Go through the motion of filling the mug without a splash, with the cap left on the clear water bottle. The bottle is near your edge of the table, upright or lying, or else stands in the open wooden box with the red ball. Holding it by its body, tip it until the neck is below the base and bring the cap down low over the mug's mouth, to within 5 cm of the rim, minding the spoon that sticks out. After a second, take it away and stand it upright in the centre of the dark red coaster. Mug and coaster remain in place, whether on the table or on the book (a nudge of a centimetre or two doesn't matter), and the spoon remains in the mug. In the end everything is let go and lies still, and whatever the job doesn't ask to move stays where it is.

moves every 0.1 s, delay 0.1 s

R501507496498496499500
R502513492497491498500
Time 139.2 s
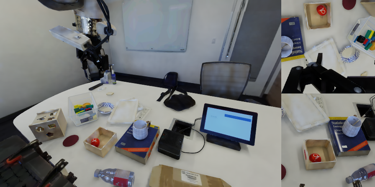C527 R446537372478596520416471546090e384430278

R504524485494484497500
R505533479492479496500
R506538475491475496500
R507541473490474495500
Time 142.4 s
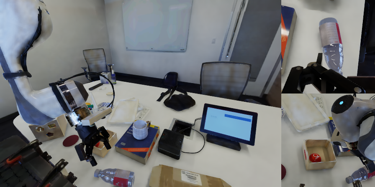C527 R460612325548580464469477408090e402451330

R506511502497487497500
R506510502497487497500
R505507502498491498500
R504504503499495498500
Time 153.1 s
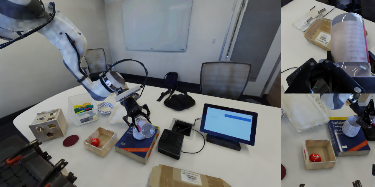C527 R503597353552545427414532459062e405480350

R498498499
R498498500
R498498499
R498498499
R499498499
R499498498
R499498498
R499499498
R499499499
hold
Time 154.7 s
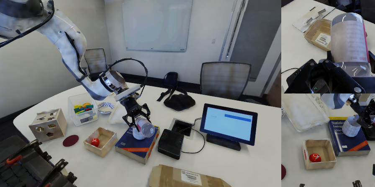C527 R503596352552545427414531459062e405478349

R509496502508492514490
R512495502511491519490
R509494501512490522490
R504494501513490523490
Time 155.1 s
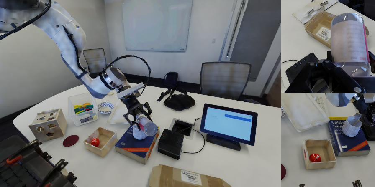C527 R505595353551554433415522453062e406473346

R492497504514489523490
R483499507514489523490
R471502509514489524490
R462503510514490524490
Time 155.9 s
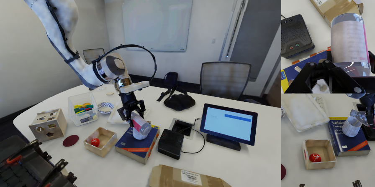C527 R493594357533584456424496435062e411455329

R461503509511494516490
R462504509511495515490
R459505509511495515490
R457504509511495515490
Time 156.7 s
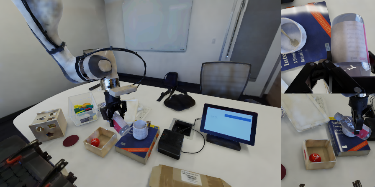C527 R467597360511595471437484424062e409447319

R469502509509497511490
R470502509509498510490
R468503510509498511490
R461505512510497513490
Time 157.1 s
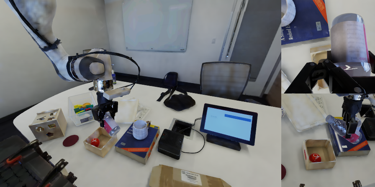C527 R456598362502597475444481419062e408445316

R472504510508498509490
R471504511509498509490
R468504512509498510490
R462505513510497512490
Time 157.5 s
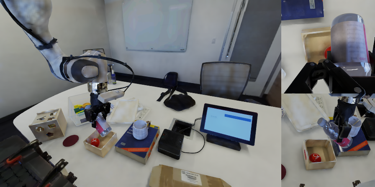C527 R443600363491598480452479415062e408444315

R473503512508499509490
R473504512508499509490
R470505513509498511490
R463507515510497513490
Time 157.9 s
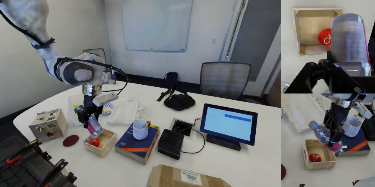C527 R433601365483597484458478412062e408444315

R474506513508499509490
R473508514508499510490
R470510516509499511490
R464513518510498513490
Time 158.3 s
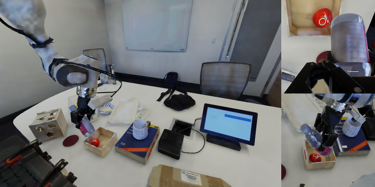C527 R420602366472595487467478408062e408444314

R461516520510497515490
R459519521511496516490
R463519522510497516490
R463520523511497517490
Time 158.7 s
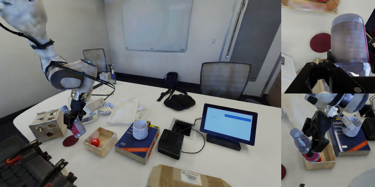C527 R407605368460591490477480405062e412446315

R463522524511497518490
R471519525510498516490
R472522528511498518490
R471524531512497520490
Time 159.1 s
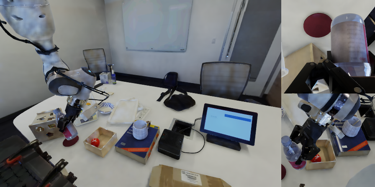C527 R394609368447585492488483402062e419452317

R479519529510499517490
R481522529510499519490
R483521529509498520490
R488517527508499518490
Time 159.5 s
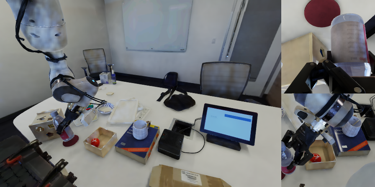C527 R387614370437577493498490401062e427460320

R490518527508499518490
R492517525507499517490
R494516523507499516490
R498514521505500512490e530542495
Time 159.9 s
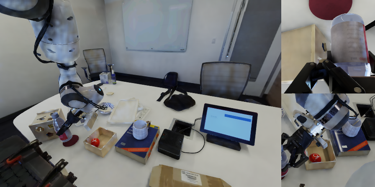C527 R383618373428569493504495400062e434469321

R501514518504502509490e526537493
R503513517503503506490
R503512516502504505490
R503509515501504504490
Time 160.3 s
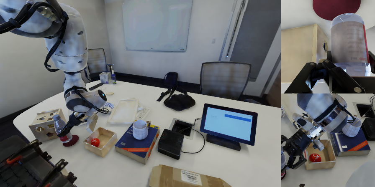C527 R381622374423564493508499400062e439477321

R503510515501504504490
R504511514501504503490e515524494
R504510514501504503490e514522494
R504508514501505503490
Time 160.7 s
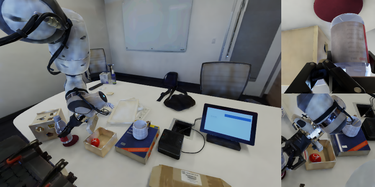C527 R381624374423563493509499400062e440479321

R504506515500506503490
R504505515500506502490
R504505515500506502490
R504504515500505502490
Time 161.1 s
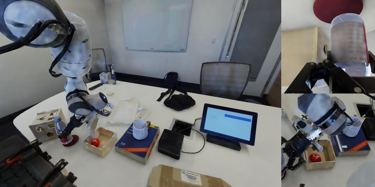C527 R381624375422562493509500400062e442481320

R504504513500505502490
R503504508500504502490
R501503504
hold
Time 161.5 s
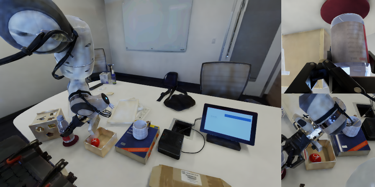C527 R382625378421561497504500400062e443484320

hold
hold
R500498499
R500499498
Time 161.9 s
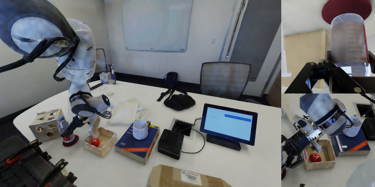C527 R382626378420560498503500400062e444485319

R501499498
R501499497
R501499497
R501499497
R501499497
R501499497
R501499497
R501499497
R500500498
R500500498
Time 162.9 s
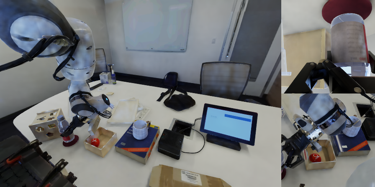C527 R382625378420560498503500400062e444485319

hold
hold
hold
hold
hold
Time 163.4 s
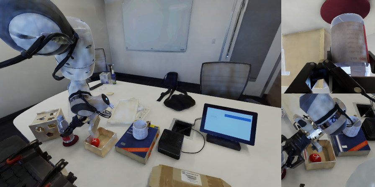C527 R382625378421561497504500400062e444484319

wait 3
R502503503
R504505504
R505507505
R504509506
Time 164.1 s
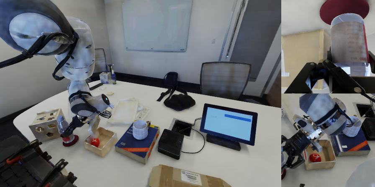C527 R382626377421561497504500400062e443484320

R502510505
R500509505
R499508504
R498507505
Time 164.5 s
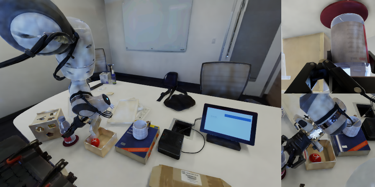C527 R384627378422562496504499400062e443484320

R498506505
R497506505
R497506504
R498504503
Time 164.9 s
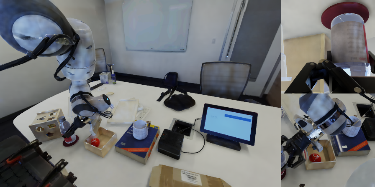C527 R384627378422562497504499400062e443485321

R499503502
R500500501
hold
hold
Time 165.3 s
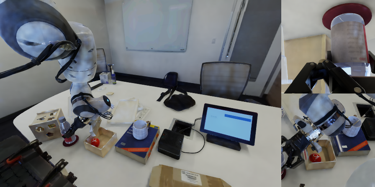C527 R383629379421561497503499400062e444487321

R500500500501499500528
R500500500501499500528
R500500500501499500529
R500499500500500500520
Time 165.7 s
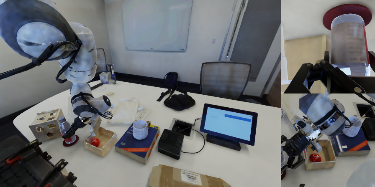C527 R383629379421561497504500400074e444487321

R499498499500500500511
R499498499
R499498499
R499498499
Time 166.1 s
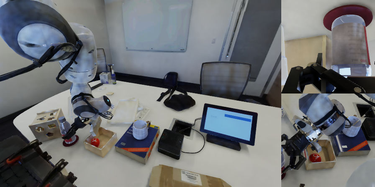C527 R383629379421561497504500400090e444487321

R499498499
R499498499
R499498499
R500498499
R500498498
R507490499
R515482499
R528467499
R540455499
R547447499
R550445499
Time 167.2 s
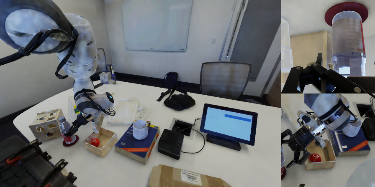C527 R389622380421561497505501400090e443482318

R535459499e496472479
R520475499e498484487
R507489499
R500497498
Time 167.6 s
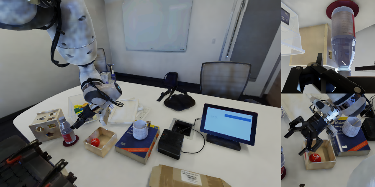C527 R400611380421561498504502400090e442474312

R499499498
hold
hold
hold
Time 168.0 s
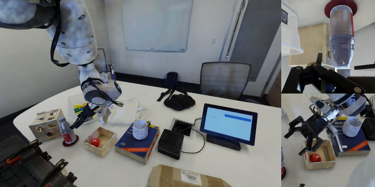C527 R400610380421561497504500400090e442473312

hold
hold
hold
hold
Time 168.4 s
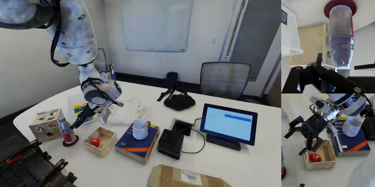C527 R400610379421561496504500400090e442473312

hold
hold
hold
hold
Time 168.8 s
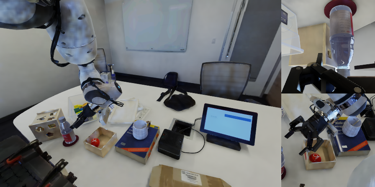C527 R400610379421561497504500400090e442473311

hold
hold
hold
hold
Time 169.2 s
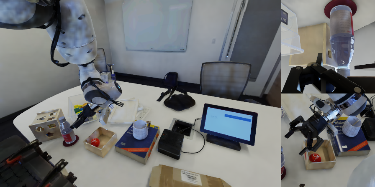C527 R400610380421561497504500400090e442473311

hold
hold
hold
hold
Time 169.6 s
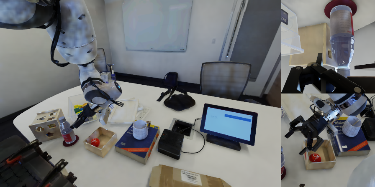C527 R400610380421561497504500400090e442473311

hold
hold
hold
hold
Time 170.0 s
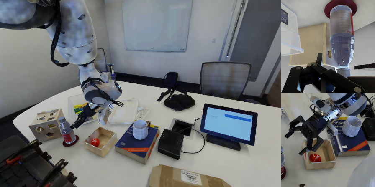C527 R400610380421561497504500400090e442473311

done
